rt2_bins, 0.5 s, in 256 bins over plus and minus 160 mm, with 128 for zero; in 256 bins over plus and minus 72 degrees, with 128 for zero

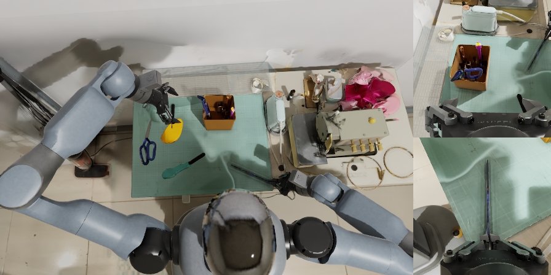R 211 -210 19, 22 44 -87, 89 -46 -1, 3. L 450 138 284, 4 -50 -87, -100 -7 0, 103. Camera 37 49 1267, 29 0 -96, -5 -100 -1

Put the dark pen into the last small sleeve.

0 128 127 148 128 128 128 255 128 128 128 128 128 128 0
